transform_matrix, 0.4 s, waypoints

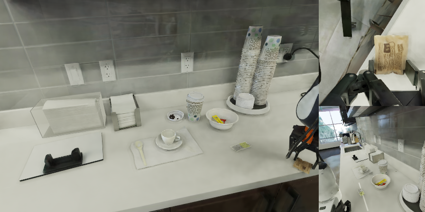R 248 -189 10, 1 -2 -100, 100 3 0, 52. Camera 219 508 527, 69 -54 -48, -64 -77 -5
matrix: -0.033 0.999 0.005 0.248 0.999 0.033 -0.018 -0.189 -0.018 0.005 -1.000 0.010; gripper: 0.052

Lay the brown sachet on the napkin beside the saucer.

matrix: -0.027 1.000 -0.004 0.261 1.000 0.027 -0.003 -0.174 -0.003 -0.004 -1.000 0.050; gripper: 0.008
